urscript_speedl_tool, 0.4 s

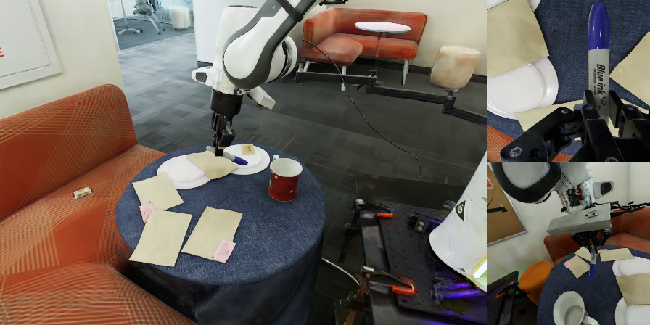R -61 412 667, -17 98 -3, 32 3 -95, 20. Camera 572, 1 56 83, 100 -2 0

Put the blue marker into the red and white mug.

speedl(in_tool([0.083, 0.022, -0.085, 0.03, -0.49, 0.14]), a=5)
rq_move(255)
